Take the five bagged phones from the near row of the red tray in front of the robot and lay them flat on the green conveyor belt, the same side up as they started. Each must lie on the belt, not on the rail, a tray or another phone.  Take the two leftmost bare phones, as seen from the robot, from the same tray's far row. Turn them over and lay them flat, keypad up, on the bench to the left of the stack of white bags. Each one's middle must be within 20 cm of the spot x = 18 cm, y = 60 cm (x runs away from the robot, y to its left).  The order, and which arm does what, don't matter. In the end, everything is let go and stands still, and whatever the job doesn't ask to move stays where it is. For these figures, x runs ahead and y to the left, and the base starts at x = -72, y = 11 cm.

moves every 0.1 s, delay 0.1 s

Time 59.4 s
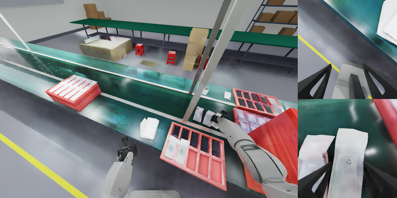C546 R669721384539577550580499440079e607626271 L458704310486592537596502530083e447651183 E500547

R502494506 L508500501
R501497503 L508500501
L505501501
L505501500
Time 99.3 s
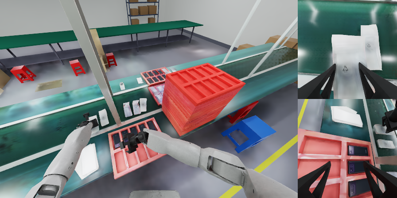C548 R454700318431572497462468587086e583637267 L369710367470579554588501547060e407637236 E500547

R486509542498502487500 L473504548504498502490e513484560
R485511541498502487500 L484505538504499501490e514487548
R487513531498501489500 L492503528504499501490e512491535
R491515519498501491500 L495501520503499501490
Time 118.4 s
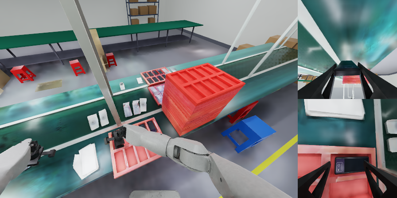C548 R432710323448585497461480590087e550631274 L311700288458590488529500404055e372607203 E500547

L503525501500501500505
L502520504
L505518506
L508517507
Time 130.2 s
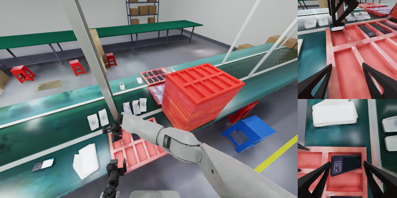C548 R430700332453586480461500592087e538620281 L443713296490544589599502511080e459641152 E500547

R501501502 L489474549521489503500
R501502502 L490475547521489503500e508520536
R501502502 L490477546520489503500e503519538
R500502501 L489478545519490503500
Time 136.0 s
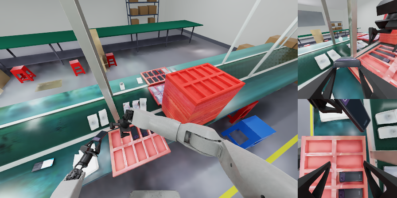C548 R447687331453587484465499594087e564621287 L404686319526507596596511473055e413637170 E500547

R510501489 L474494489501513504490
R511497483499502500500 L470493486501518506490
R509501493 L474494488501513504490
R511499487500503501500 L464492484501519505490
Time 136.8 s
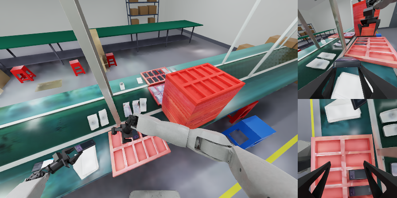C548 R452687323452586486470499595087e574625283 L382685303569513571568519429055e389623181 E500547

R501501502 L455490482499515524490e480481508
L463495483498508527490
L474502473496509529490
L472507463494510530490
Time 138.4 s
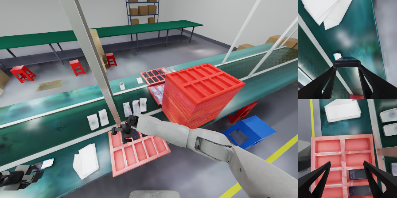C548 R452687323452587486470499595087e574625283 L330688267491598516505517402055e385611165 E500547

L485509500489487517490
L481505501488487519490
L479501504490488519490e496509523
L479501505491489518490e495509525
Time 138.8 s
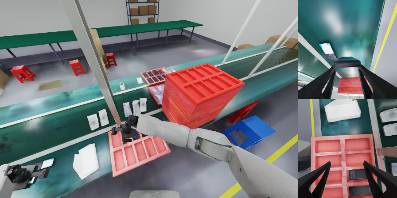C548 R452687323452587486470499595087e574625283 L326693264469595497520503402055e386615169 E500547

L488512506495493510490
L495520507499498503490
L499522506
L499521505
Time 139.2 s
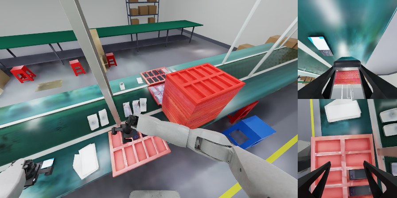C548 R452687323452587486470499595087e574625283 L322699264458590487528499404055e386618176 E500547

L501520505501501500505
L503519505
L506517506
L508515508
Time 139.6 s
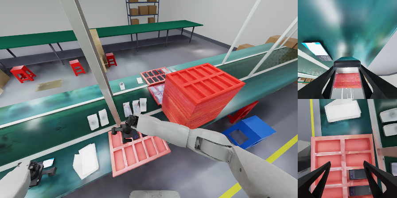C548 R452687323452587486470499595087e574625283 L322707264458590487528500404055e388621178 E500547

L508516508
L508519507
L507519505
L506518505
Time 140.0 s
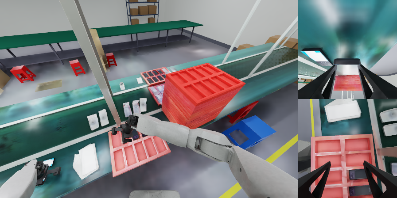C548 R452687323452587486470499595087e574625283 L325713266458590488528500404055e390624181 E500547

L504516504
L502514503
L501510503500500500526
L501506503500500500526
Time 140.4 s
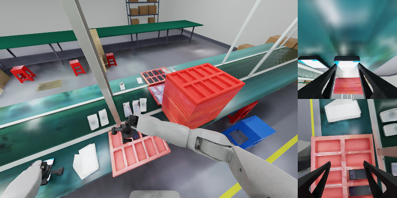C548 R452687323452587486470499595087e574625283 L325718266458590488528500404059e391626182 E500547

L501502504501500500518
L501501505
L502501505
L502500505e497499502
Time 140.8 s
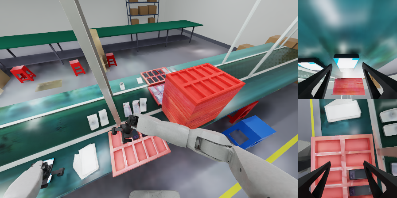C548 R452687323452587486470499595087e574625283 L325719265458590487528500404079e391626183 E500547

L502500505e497499502
L501500503
L499499502
L500500502
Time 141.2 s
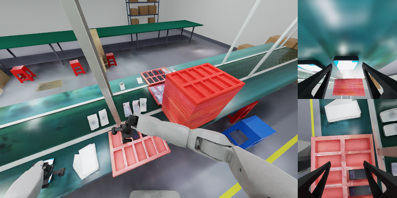C548 R452687323452587486470499595087e574625283 L326720266458590488528500404079e391626183 E500547

hold
hold
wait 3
L502487501
L505472502
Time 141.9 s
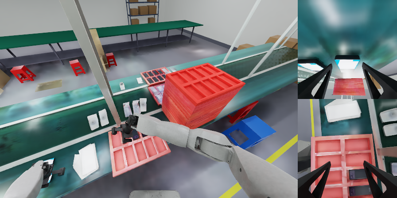C548 R452687323452587486470499595087e574625283 L326719266458590488528500404079e391625182 E500547

L506460500
L505460491
L509465488499501494500
L510466488501501488500
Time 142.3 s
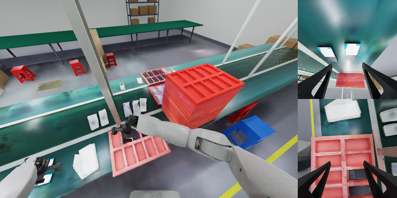C548 R452687323452587486470499595087e574625283 L329701270461591491528503404079e388621178 E500547

L508468488502501486500
L507472488501500487500e495488485
L506489489499500492500e497492490
L503501489498501497500
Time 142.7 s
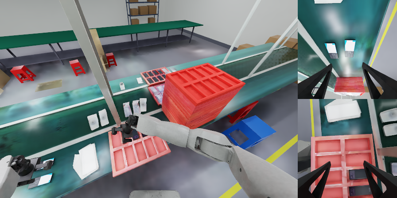C548 R452687323452587486470499595087e574625283 L331688270476597496529503404079e386617174 E500547

L501506491
L501506491
L501505491
L501505491
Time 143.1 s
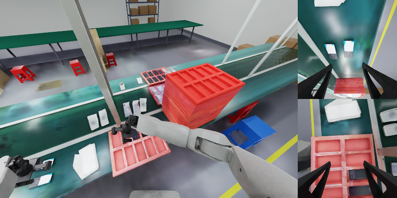C548 R452687323452587486470499595087e574625283 L331688269477597495528502404079e385616173 E500547

L500504494
L500502497
hold
hold
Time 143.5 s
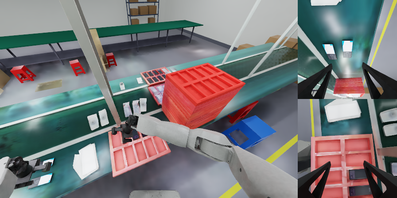C548 R452687323452587486470499595087e574625283 L331689267477597494528501404079e385616172 E500547

hold
hold
hold
hold
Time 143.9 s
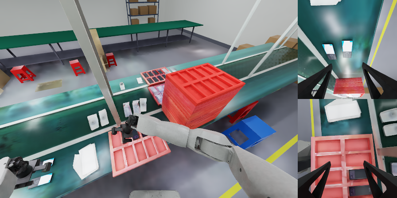C548 R452687323452587486470499595087e574625283 L331689267477597494528501404079e385616172 E500547

hold
hold
hold
hold
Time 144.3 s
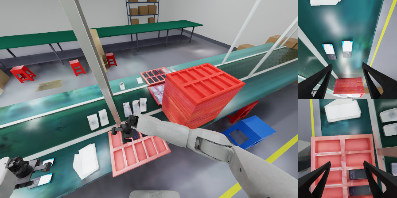C548 R452687323452587486470499595087e574625283 L331689267477597494528501404079e385616172 E500547

hold
hold
hold
hold
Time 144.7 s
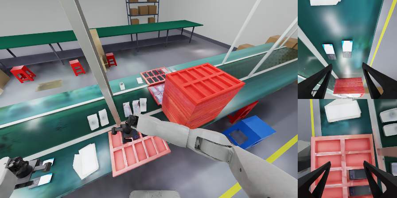C548 R452687323452587486470499595087e574625283 L331689267477597494528501404079e385616172 E500547

done
